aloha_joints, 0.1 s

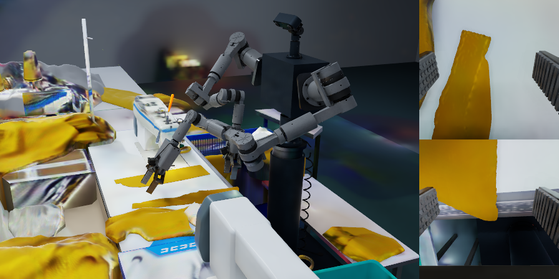R joints -29 115 41 -79 32 104 92, 279 104 60, 17 11 -98, -8 -99 -12, 78. L joints 20 93 -29 -68 -30 82 -79, 623 99 62, 57 1 -82, 2 -100 0, 77. Camera 946 1672 838, -33 -88 -34, -94 35 0
[0.348, 1.627, -0.499, -1.193, -0.518, 1.437, -1.385, 0.96, -0.503, 2.010, 0.722, -1.379, 0.566, 1.813, 1.599, 0.96]

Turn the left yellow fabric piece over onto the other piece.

[0.348, 1.625, -0.500, -1.192, -0.516, 1.441, -1.389, 1.00, -0.480, 2.008, 0.706, -1.369, 0.581, 1.805, 1.613, 1.00]
